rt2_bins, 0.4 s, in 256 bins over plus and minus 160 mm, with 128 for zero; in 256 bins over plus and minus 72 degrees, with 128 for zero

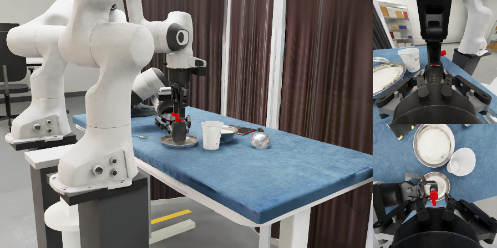R 340 -83 112, -1 0 -100, -33 -94 1, 55. L 343 -74 46, -32 -90 -29, -94 33 0, 46. Camera -395 -1111 377, 58 78 -24, 80 -60 1

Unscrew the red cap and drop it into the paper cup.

0 128 128 124 128 128 128 250 128 128 128 128 128 128 236
